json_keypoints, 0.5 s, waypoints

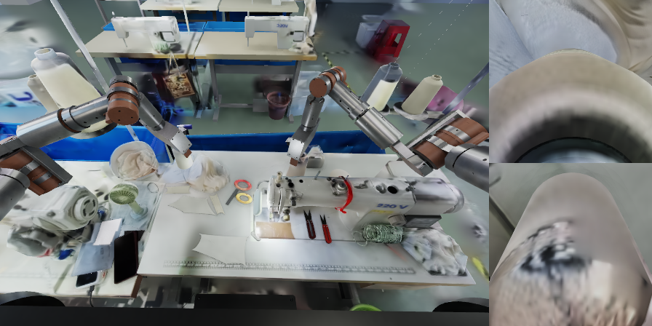R 646 -192 152, -1 0 -100, 84 -54 -1, 56. L 631 232 204, 22 -18 -96, -59 -81 1, 53. Base. Head 0 50. Camera 156 4 716, 63 1 -78, 1 -100 0
{"right": {"points": [647.5, -192.4, 272.0, 614.1, -171.4, 152.4, 678.1, -213.0, 151.6]}, "left": {"points": [604.5, 253.4, 319.0, 609.7, 202.7, 204.3, 653.1, 261.8, 203.6]}, "base": [0.0, 0.0, 0.000], "head": [0.000, 0.873]}

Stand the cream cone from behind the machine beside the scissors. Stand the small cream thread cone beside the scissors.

{"right": {"points": [651.3, -178.5, 271.7, 635.2, -169.3, 151.8, 665.0, -187.4, 151.5]}, "left": {"points": [612.9, 227.7, 311.9, 629.0, 192.9, 197.1, 648.8, 217.8, 196.7]}, "base": [-0.1, 0.0, 0.000], "head": [0.000, 0.872]}
